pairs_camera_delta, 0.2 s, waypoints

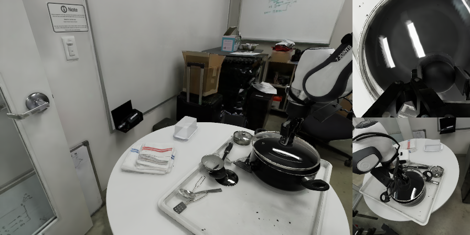R 435 88 754, -2 88 47, -82 25 -51, 46. Camera 593, 1 -89 -46

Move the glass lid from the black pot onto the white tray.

position x=+3 y=-16 z=-21 rotation rx=-1.0 ry=+0.3 rz=-0.4 grip=-40
